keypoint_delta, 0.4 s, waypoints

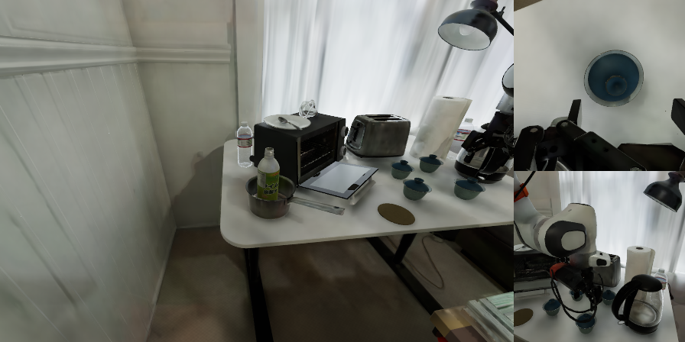R 733 300 605, -1 100 3, -98 -1 22, 83. Camera 433, 1 48 88, 100 -1 0

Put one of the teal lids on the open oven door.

R500552499504498503506501510
